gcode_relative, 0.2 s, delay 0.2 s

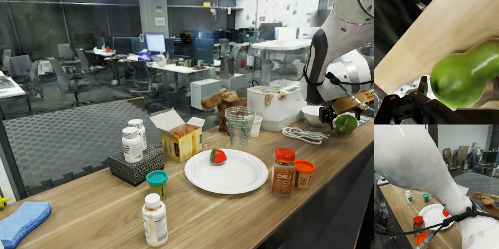R 427 -549 29, -12 -47 -88, 75 54 -39, 82. Camera 289 432 376, 63 -68 -37, -74 -67 -4

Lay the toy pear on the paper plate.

G91 G1 X0.1 Y-1.4 Z-0.9 A0.0 B0.0 C0.0 S42.1
